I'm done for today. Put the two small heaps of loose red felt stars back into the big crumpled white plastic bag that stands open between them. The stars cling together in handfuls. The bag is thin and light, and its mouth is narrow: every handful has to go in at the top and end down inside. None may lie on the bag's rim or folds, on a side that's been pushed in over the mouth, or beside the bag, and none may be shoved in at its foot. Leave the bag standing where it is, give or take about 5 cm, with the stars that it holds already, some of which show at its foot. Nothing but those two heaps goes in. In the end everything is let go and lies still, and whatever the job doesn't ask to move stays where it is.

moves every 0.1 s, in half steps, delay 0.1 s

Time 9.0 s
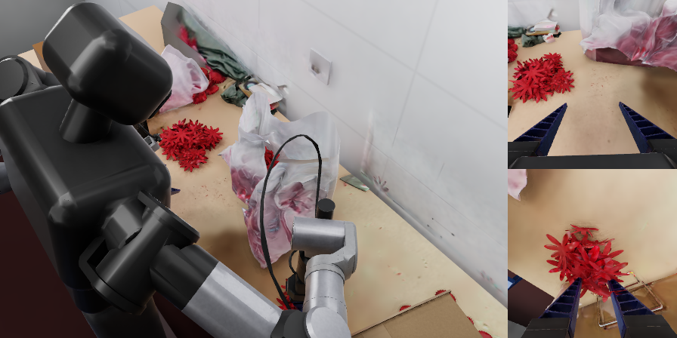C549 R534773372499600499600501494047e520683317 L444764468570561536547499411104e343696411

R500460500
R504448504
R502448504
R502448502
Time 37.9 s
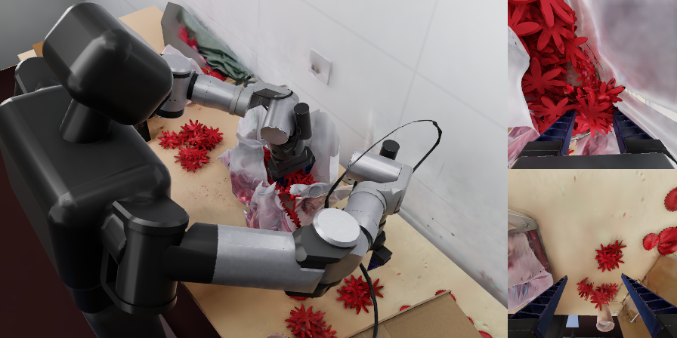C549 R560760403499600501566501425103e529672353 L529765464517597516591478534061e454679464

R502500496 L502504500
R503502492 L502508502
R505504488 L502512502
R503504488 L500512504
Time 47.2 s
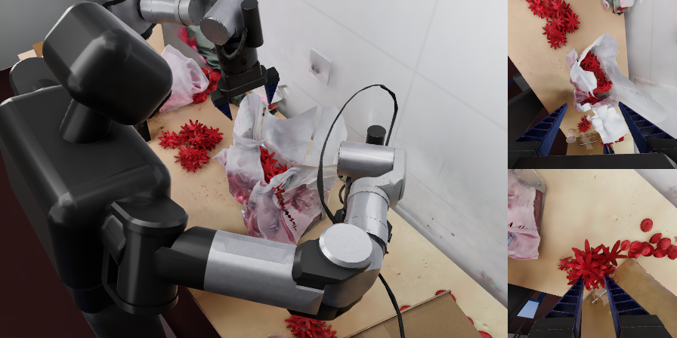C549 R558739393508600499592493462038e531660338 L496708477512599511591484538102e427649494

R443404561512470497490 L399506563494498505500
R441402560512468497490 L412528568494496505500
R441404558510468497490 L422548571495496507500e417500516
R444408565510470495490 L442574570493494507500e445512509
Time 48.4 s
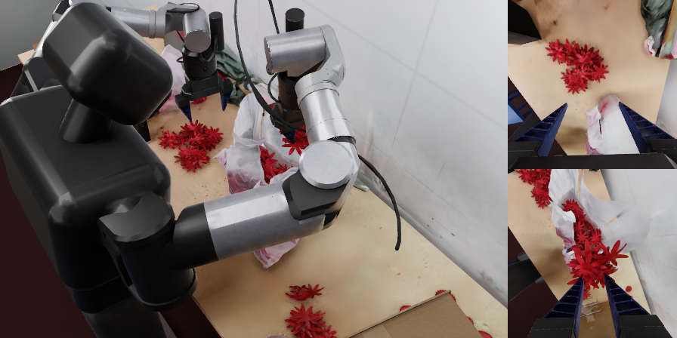C549 R527701446504597525596489527038e526646369 L466751515501600501590499544102e403664501

R485554582506486499490 L492522503e500522496
R496582549 L502496504
R499590528 L500500500
R503596514
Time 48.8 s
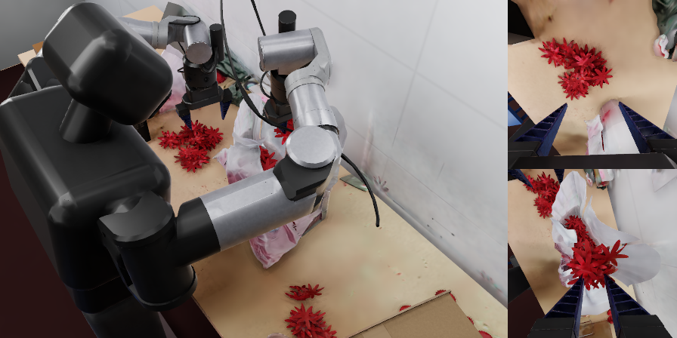C549 R524712461503596529593487535038e522652380 L465757515500600500590499544103e404669500

R501596514
R503596512
R503596512
R503596512
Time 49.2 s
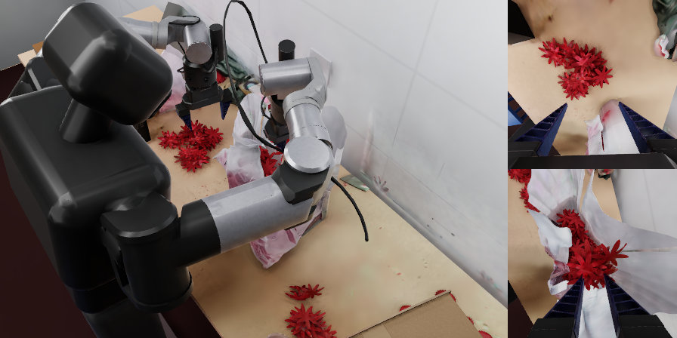C549 R524731464503596529593487535038e520661382 L465757515501600500590499544103e404669500

R503596512
R505596512
R505596512e468558521
R505596510e462558524
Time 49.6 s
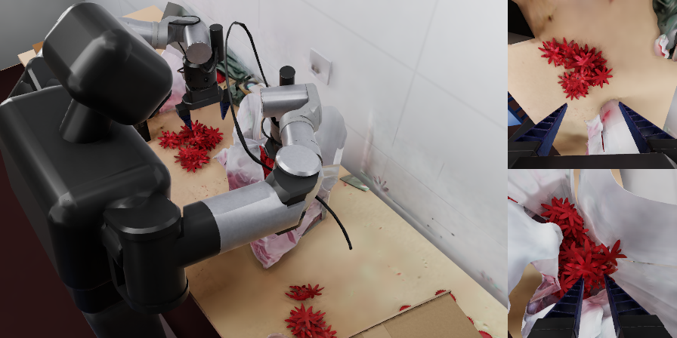C549 R525750467503596529593487535038e516671386 L465757515501600500590499544103e404669500

R499594512
R503556506
R504520498
R504500500
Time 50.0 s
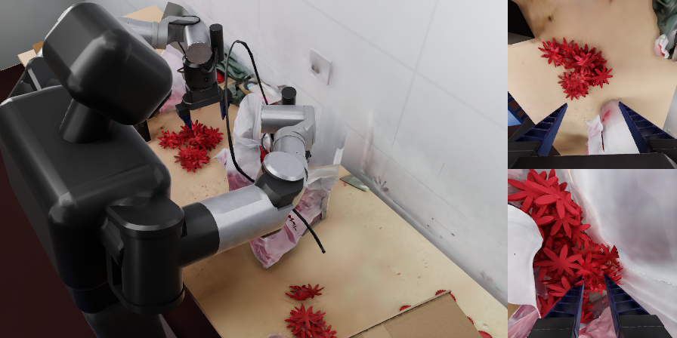C549 R525764469502596529593488535038e510679390 L465757515501600500590499544103e404669500

hold
hold
R502504502 L498502504
R502508502 L495504507
R500510502 L493504511
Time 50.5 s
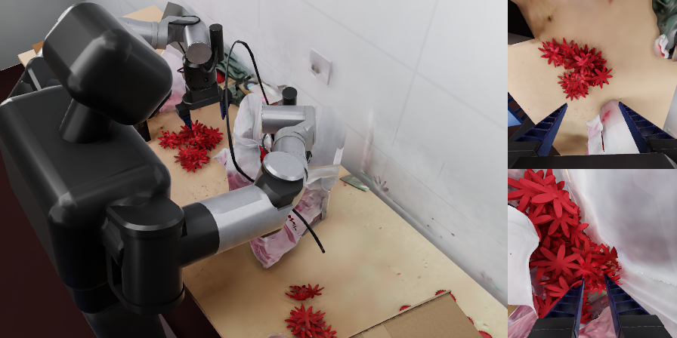C549 R526765469503596529593487534038e509679390 L465758515501600500590499544103e404669500

R500510502 L493502509
R500510500 L495502509
R500510500 L495504507
R498512502 L495504509
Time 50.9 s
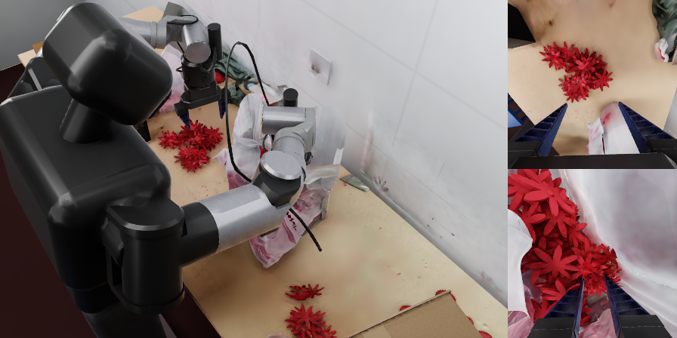C549 R526766470503596529593487534038e508680391 L464758517501600501590499544103e403669500

R498510502 L495504507
R498510502 L493504509
R498510502 L493504509
R500510502 L493504509
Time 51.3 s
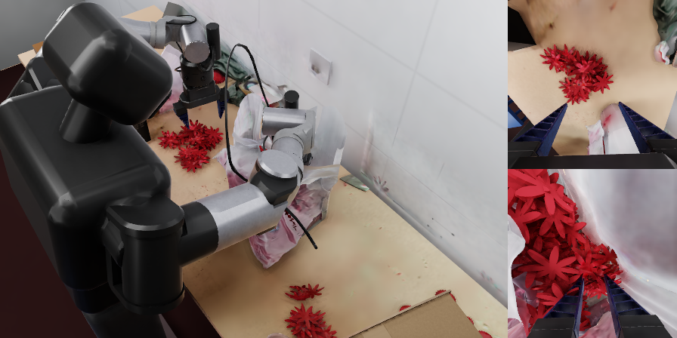C549 R526768470503596529593487535038e507680392 L463759519501600501590499544103e403669500

R500500500 L500500500
R500500500 L500500500
hold
hold
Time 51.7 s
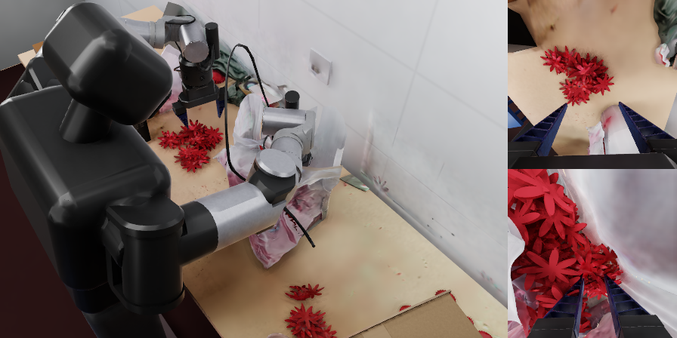C549 R526768471503596529593487535038e506680393 L462759519501600501590499544103e403669500

hold
L495502507
L489506513
L488506517
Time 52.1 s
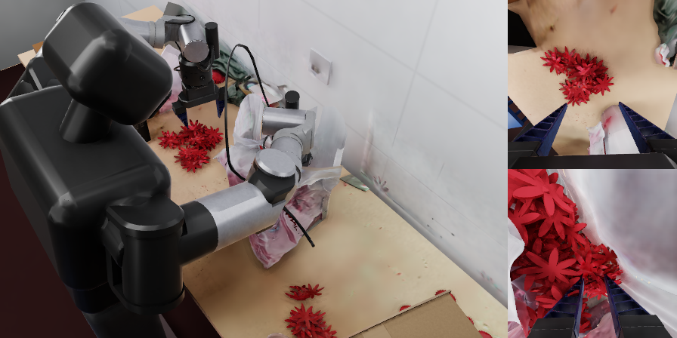C549 R526769471503596529593487535038e506680393 L462760520501600500590499544103e403669500

L489506513
L493504511
L493504509
L493504509
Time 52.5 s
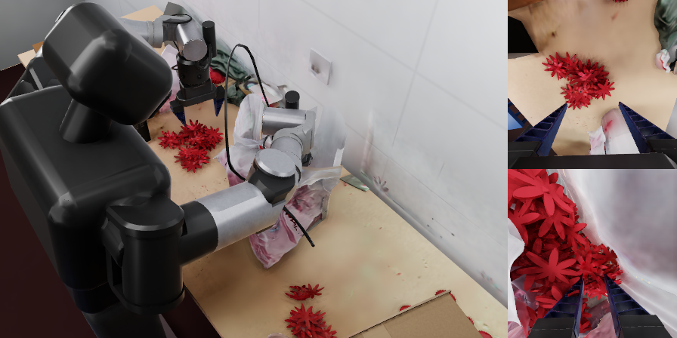C549 R526769471503596529593487535038e506680393 L460761522501600500590499544103e402670500

L493504509
L493504509
L496502504
hold
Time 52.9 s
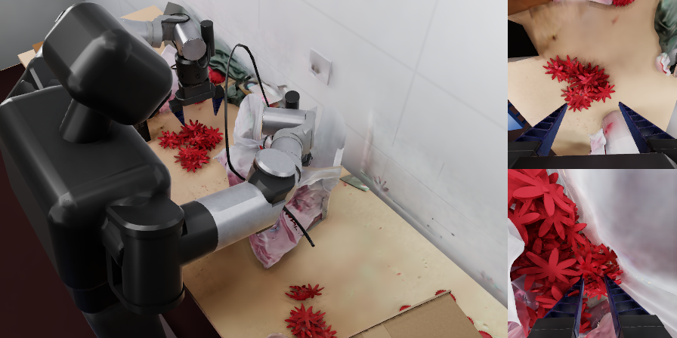C549 R526769471503596529593487535038e506680393 L459761524501600500590499544103e402670500

hold
hold
R500500500500500500527 L496506502498480500481
R500500500500500500527 L494514503498458500481
R500500500500500500523 L492520501500450500489
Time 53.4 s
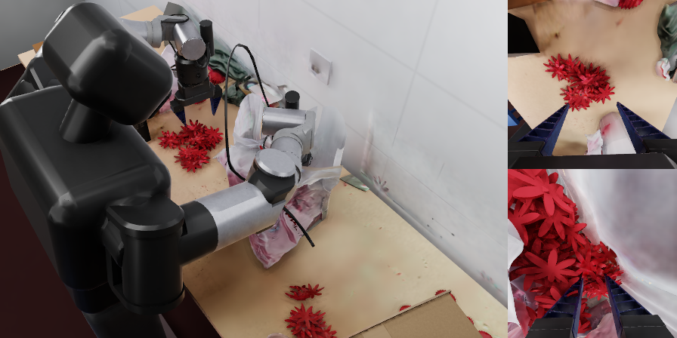C549 R526769471503596529593487534050e506680393 L458762524501600500584500554090e401670500

R500500500500498500505 L494520499500452500500
R498476496 L494520499500454500500
R497454492 L494520499500456500500
R501432492 L496536498500476502500
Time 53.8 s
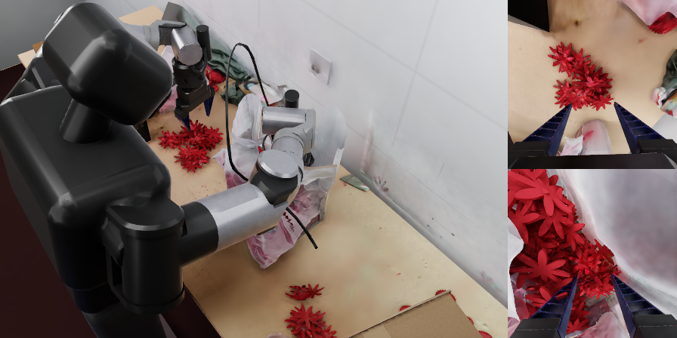C549 R526766470502596528593488534064e508679391 L457766524501600500559499581084e400672500

R499422492 L498550500
R497404490 L498536496
R495392486 L494512501
R497384488
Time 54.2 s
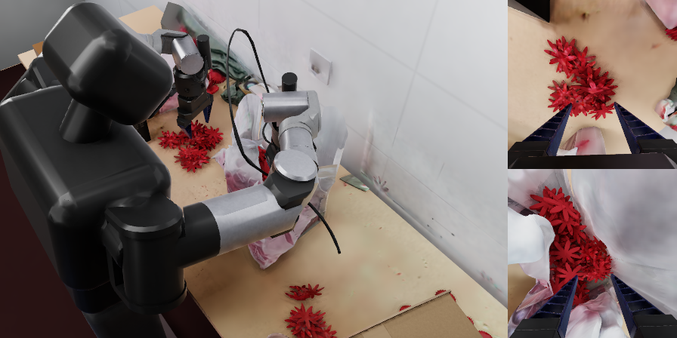C549 R525750466502596528593488534064e516672386 L457773524500600500554500584084e401675499

R497386488
R497386486
R497384486
R499430494
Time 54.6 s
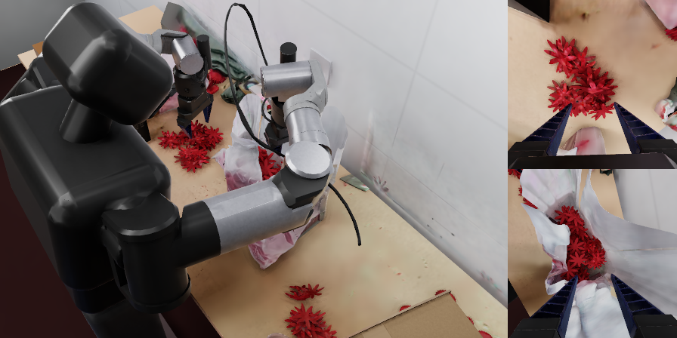C549 R524728462502596528593488535064e520662382 L457773524500600500554500584084e401675499

R502474502e502498498
Re500510500
hold
hold
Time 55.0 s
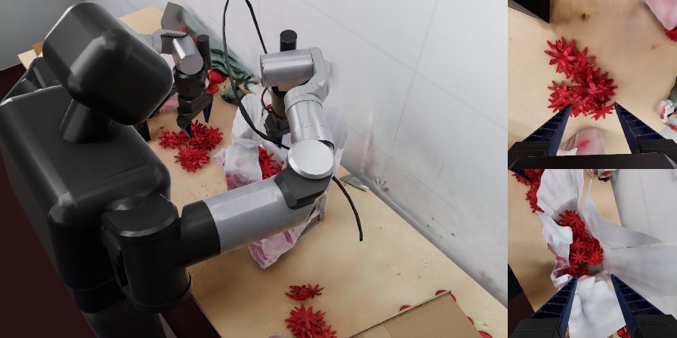C549 R524722462502596528593488535064e521660381 L457773524500600500554500584084e401676499

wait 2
L500504500
L500510500
L502512498
L502508496
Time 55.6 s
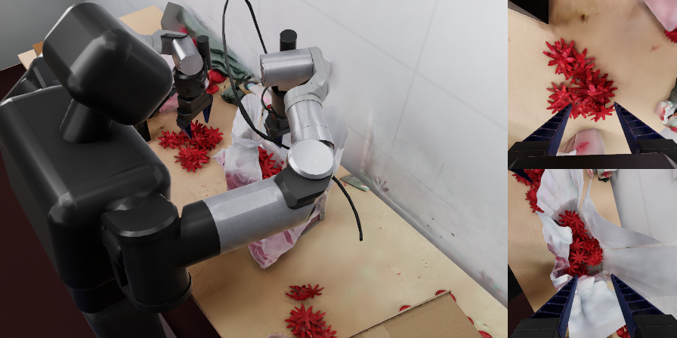C549 R524722462502596528593487535064e521660381 L457774525500600500554500584084e402676499

L502508498
L502510498
L502512496
L502508498
